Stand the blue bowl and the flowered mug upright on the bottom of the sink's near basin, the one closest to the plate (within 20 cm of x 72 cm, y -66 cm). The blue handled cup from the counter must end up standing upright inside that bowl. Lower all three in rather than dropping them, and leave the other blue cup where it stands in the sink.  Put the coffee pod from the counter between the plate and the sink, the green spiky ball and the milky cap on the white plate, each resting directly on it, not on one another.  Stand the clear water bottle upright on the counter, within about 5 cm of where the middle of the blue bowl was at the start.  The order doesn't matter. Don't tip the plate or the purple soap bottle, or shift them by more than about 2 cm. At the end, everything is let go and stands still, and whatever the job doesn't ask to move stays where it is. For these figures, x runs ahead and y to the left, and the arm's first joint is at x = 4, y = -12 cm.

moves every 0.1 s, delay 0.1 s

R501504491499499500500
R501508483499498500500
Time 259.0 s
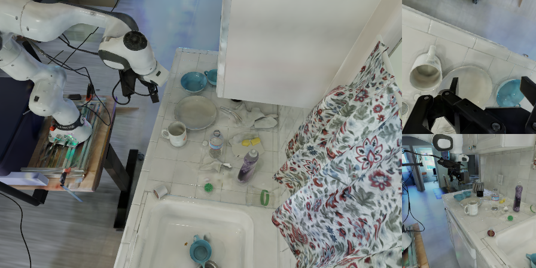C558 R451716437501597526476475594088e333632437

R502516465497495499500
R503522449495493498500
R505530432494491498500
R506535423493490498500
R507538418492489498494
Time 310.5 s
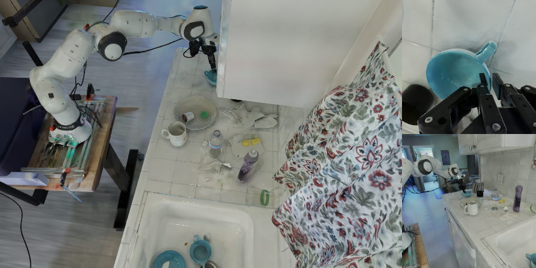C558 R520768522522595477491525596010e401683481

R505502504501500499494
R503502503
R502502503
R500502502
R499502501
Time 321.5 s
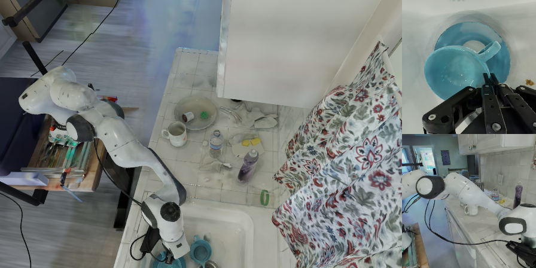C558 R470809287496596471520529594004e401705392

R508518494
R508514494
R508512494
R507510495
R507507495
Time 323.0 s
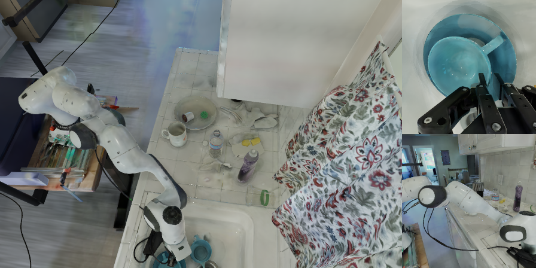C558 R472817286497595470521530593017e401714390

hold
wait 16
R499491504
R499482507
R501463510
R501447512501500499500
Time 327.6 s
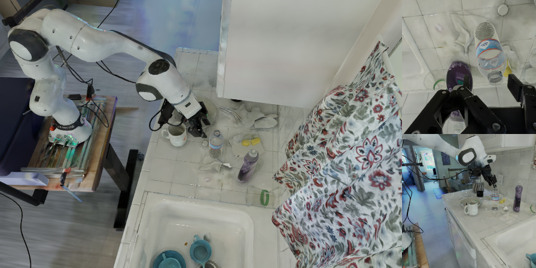C558 R507722394545589490524499597059e369639435

R510485506497501496500
R508489497497502497500
R508491493496502498500
R507492491496501498500
R507492491496501498500
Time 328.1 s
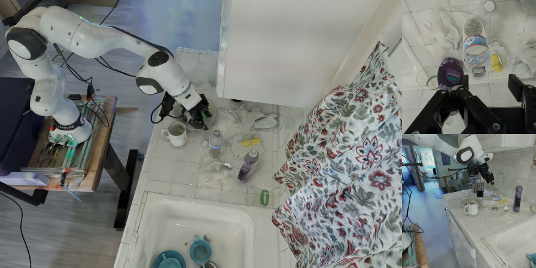C558 R508720399547588491524497597060e367638436

R507492491497501498500
R507492491497501498500
R506493491497501498500
R505495492
R504497494
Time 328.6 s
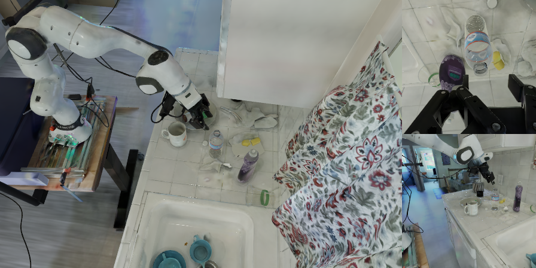C558 R509718398548587489524499597060e367638436

R503498496
R503499498
R503500499
R503501500
R502502500
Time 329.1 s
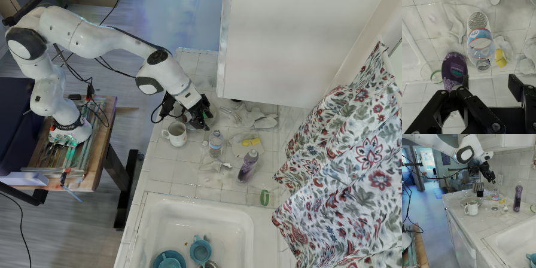C558 R509717397549586488525500597060e367638436

R502502500
R502502500
R502502500
hold
hold
hold
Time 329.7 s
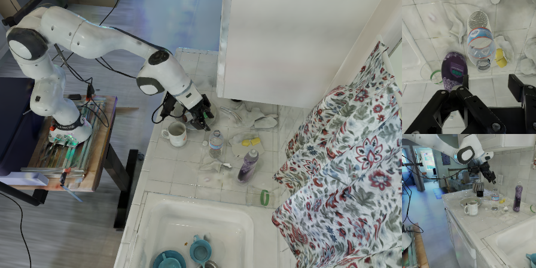C558 R510718397549586487525500597060e368638436

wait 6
R504509500
R509518499
R515529497
R522535496
R524532496
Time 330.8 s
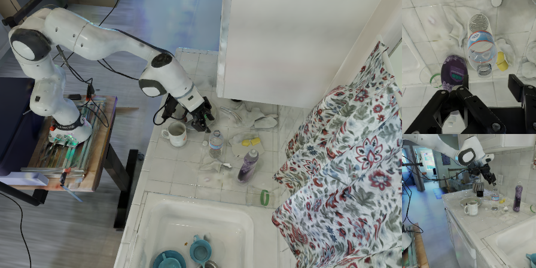C558 R511722397547587487525500597060e370640436

R524526495
R520518496500498497500
R516511496500498497500
R512504497499498497500
R509500498499498497500
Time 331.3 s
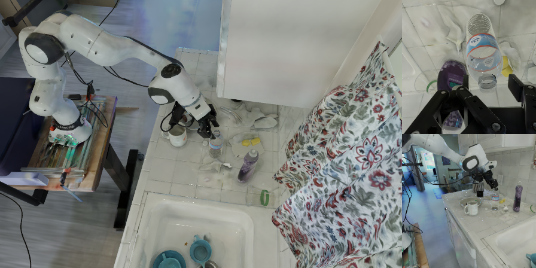C558 R516732396546588487527500596060e378643436

R507498499499497497460
R506498499499497497460
R506498499499498497460
R505499499500498497460
R504500499500498498462
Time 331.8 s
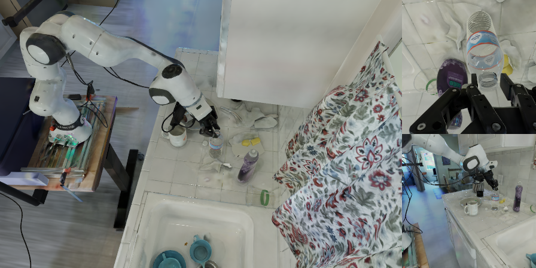C558 R517732395547588487526500597033e379644436

R503500499500499498471
R502501499500499499476
R501501500500500499476
R500501501500500500476
hold
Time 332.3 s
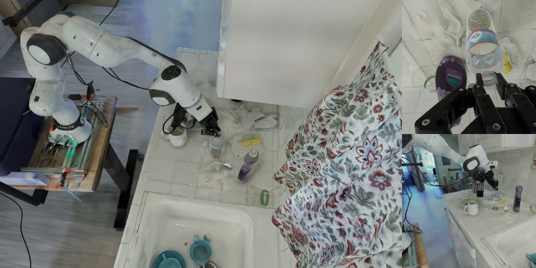C558 R518732395549587488524500597024e379644436

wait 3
R497492501
R495484501
R493472502
R490461502
R488461503
R486466503
R486478502500501503490
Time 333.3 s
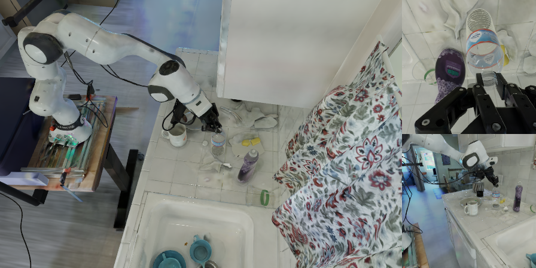C558 R519724396551585489524499597024e377643436

R488487500500501503490
R489493500500502503490
R490495499499502503490
R490495499499502503490
R490495499500502503490
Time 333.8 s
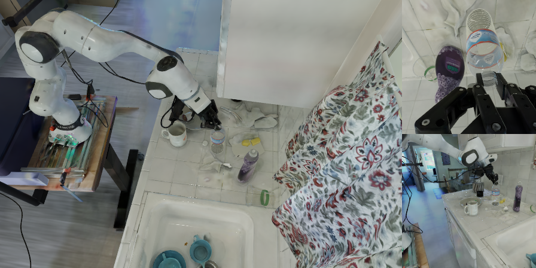C558 R518721396551585489523499597024e375642436

R491495500500502503490
R493495500
R496497500
hold
hold
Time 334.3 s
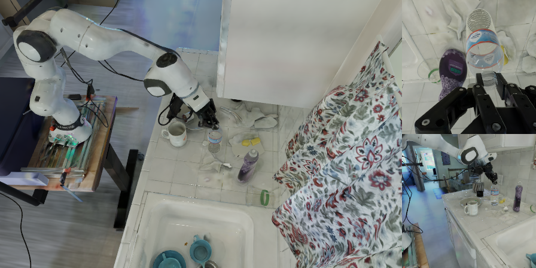C558 R516719396548587488525500597024e373641436

R500502500
R501502500
R501502500
R501502500
R501502500
R501502500
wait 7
R500490502500498499490
R499482505500497499490
R493473522500494500490
R485467539500492501490
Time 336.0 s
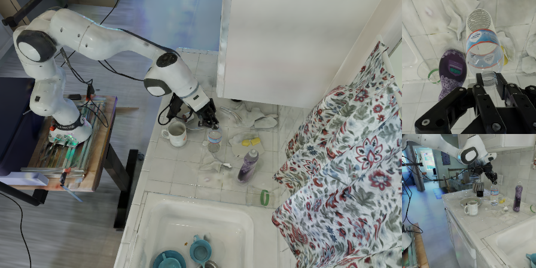C558 R516719396548587488525500597024e372640436

R475470561500488502490
R466476575501485502490
R459486583502485502490
R454493584502486502490
R452497584501487502490
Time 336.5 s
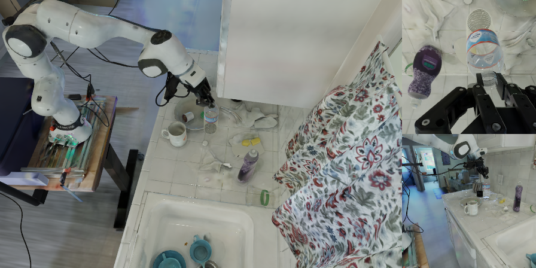C558 R511710419549587495509501600024e363637439

R451499583501487502490
R454499582501487501490
R457498581501487500490
R462498581500487500490
R467497582500488499490
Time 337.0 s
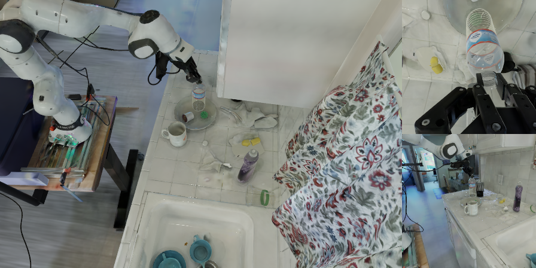C558 R498710452547588504492500600024e351633440

R475498583500489499490
R482498583500489499490
R492500582501489498490
R501503582501488498490
R509517569501488497490
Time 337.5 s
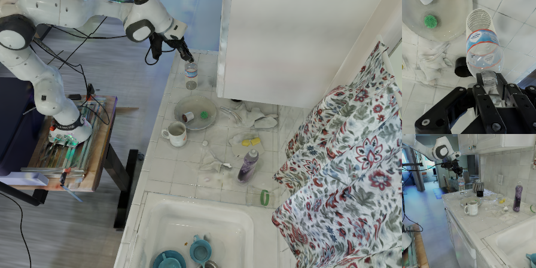C558 R489710485546588512476500597024e348633443

R515530559501489497490
R516540536501491498490
R515543519501493498490
R512536507501495498490
R508529503501496498490
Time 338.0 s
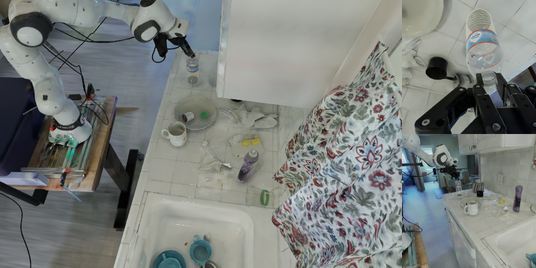C558 R491722503545588516466500594024e356635448

R504520501501497498490
R502515500502498498490
R502510499
R502508499
R502505499
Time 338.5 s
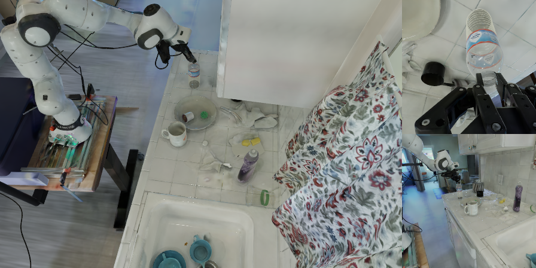C558 R492730503546587517464501593024e361636450

R502502499
R502500499
R502499499
R502499499501498499530
R501500498501499499530
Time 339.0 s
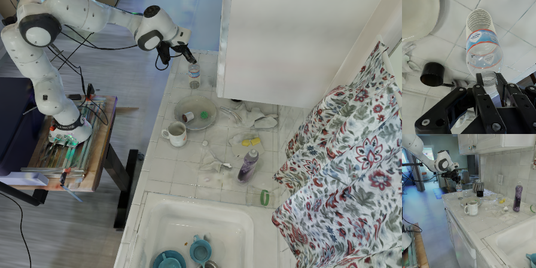C558 R492731503546587518464500593024e361636450

R501500499501499500530
R499501500500500500521
R499501501500500500513
hold
hold
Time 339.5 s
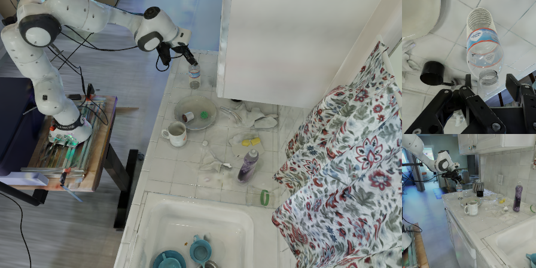C558 R492731503546587519463500593054e361636450

hold
hold
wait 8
R495490497
R490481495
R482481477499500503500
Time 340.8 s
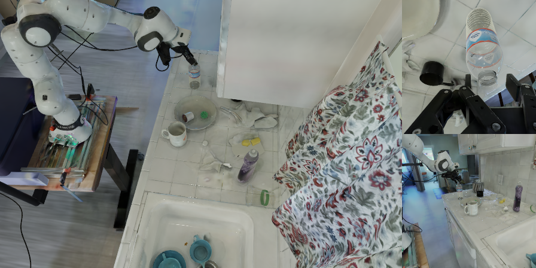C558 R492731503547586519463500593054e361636449

R474485458498501506500
R473503435497501510500
R475518420497501513500
R483530414497500515495
R490535414497500516495
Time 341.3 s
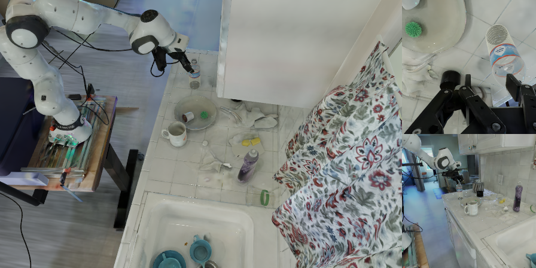C558 R488730484541590514467501594054e355634446

R499536418497500516495
R508536421497500516500
R519536424498500516500
R529535426498500516500
R536535427498500515500
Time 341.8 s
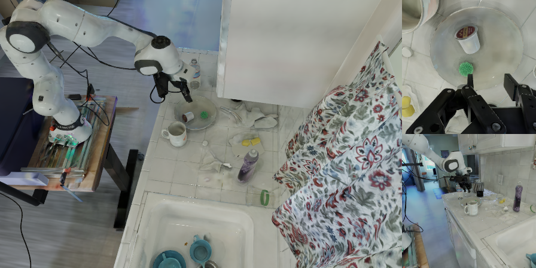C558 R487744450525597506471501596048e362636442

R541535428498500515500
R542534431498499515495
R542532434499499514495
R538527446499499512495
R534522457500499510500
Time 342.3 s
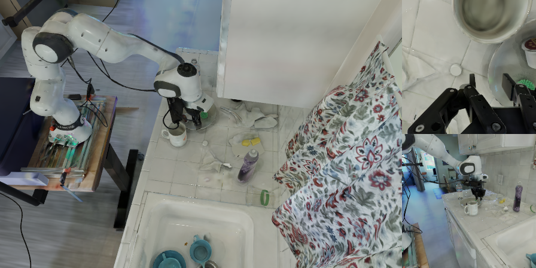C558 R497757420508600500475502597043e382646439

R527514474501498508500
R522508486502497506500
R516501497502497504500
R511498503503497503500
R507496506503497502500
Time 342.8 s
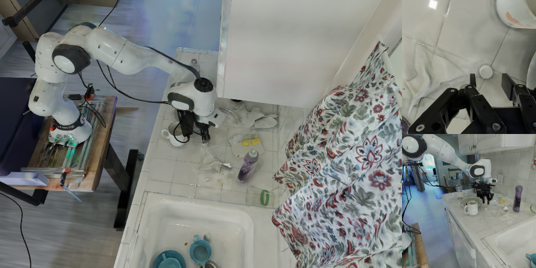C558 R503763408501600497476503597042e393655436

R504496507503497502500
R503496507503497502500
R503496507503497502500
R503497505503498501500
R503499504
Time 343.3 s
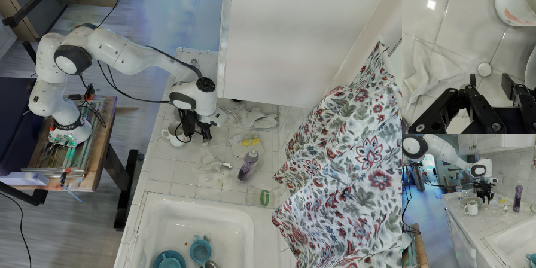C558 R504762409500600499475501597042e394656436

R502500502
hold
hold
hold
hold
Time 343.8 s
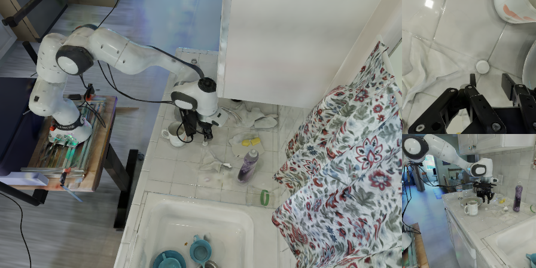C558 R505762410500600500474500597042e396657437

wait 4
R499510501
R500520501
R500531501
R502539500
R504537500
R504532500
R504523500
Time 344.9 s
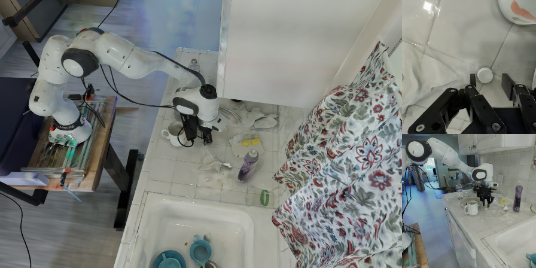C558 R504772410497600501474499597042e398660437

R504516501500499497500
R504509502500499497500
R504506502500499497500
R503504502500500497500
R503503501500500497500
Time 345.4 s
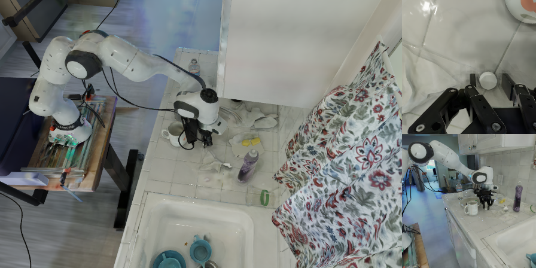C558 R505776410497600500474499597042e400663437

R503503501500500497460
R503503501500500497460
R501504501500500498461
R500503501500500499471
R499502500500500499476
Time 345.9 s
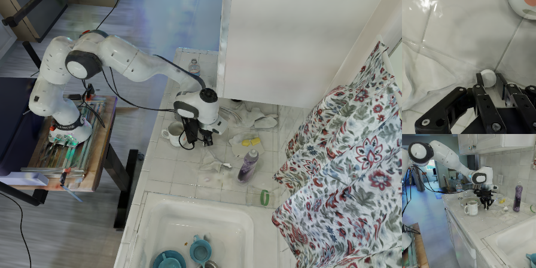C558 R506776410499600500474500597024e400662437

R499502500500500499476
R499502500500500499476
R499502500
R499502500
R499502500
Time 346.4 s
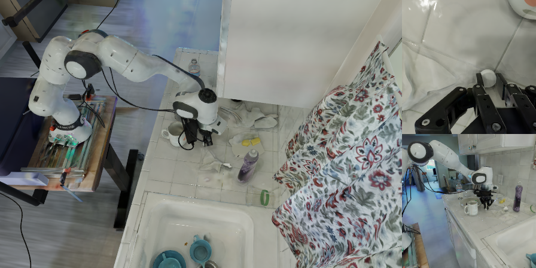C558 R506776410500600500474500597024e400662437

R499502500
R499493500
R499485500
R499473500
R499461500
R498459500
R495463500
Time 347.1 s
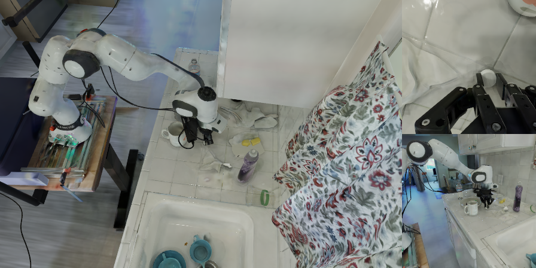C558 R507772410503600501474500597024e399661437

R493473499499500504490
R492482498499500504490
R492488498499500505490
R493490497499500505490
R493490497499500504490
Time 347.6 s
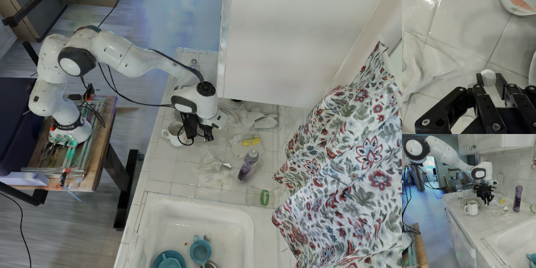C558 R507767411504600501474500597024e396658437

R494490497499500504490
R495490497498500504490
R496492497499500503490
R498495498
hold
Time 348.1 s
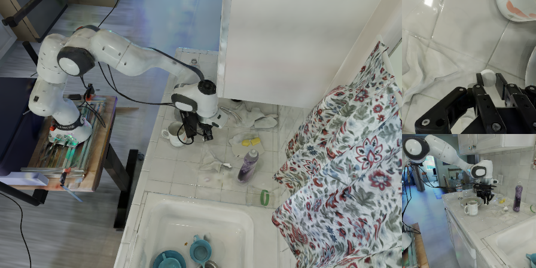C558 R506764410500600501473499596024e396658436

hold
R500503501
R501502501
R501502501
R501502500
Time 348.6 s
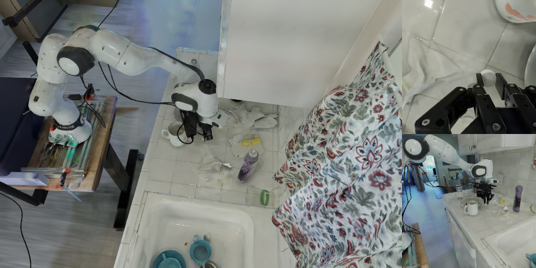C558 R505764410500600501474499596024e396658437

R501502500
R501502499
R501502499
R501502500
hold
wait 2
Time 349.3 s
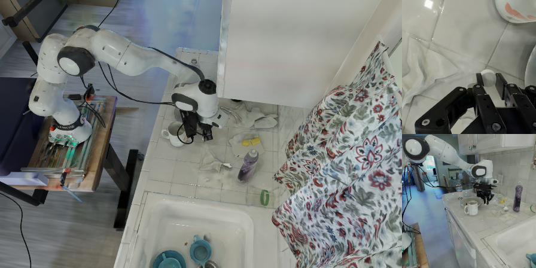C558 R505764410499600501474499597024e396658437

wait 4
R500494505500498499490
R498487511500496499490
R493482529500489500490
R486478546500483500490
R478477566500475500490
R469478579501469501490
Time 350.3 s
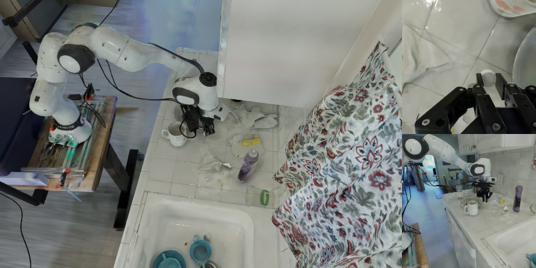C558 R507761418501600499465501594024e395656439

R462481585501466501490
R459484585501466501490
R459492583501465501490
R460499580501463501490
R467519559501467500490
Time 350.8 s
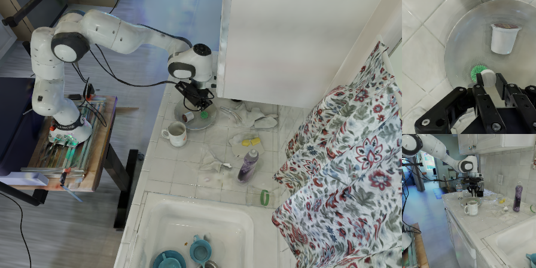C558 R499756451499600499432500573024e387650447

R475536538501471499490
R483543515501480499490
R489544502501487499490
R494535497501492499490
R496527498501495498490
